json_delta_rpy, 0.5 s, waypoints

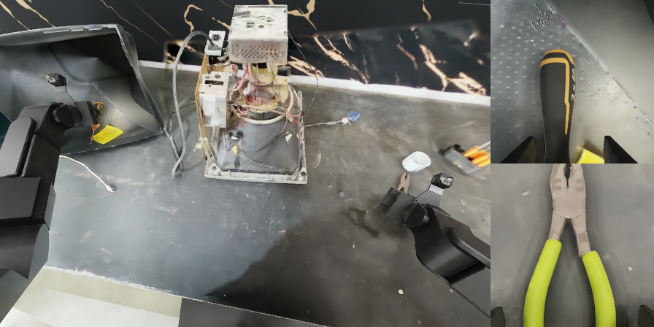R 388 -395 22, 51 -34 -79, -54 -84 1, 81. L 669 517 73, 73 13 -67, 18 -98 0, 42. Base. Camera 220 27 540, 50 0 -87, 0 -100 0

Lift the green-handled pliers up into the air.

{"right": {"position": {"x": 0.3, "y": -0.5, "z": -6.5}, "rotation": {"roll": 0.2, "pitch": 0.2, "yaw": -0.2}, "grip": 0.82}, "left": {"position": {"x": -22.5, "y": -4.0, "z": 34.5}, "rotation": {"roll": 0.0, "pitch": -1.0, "yaw": 0.0}}}
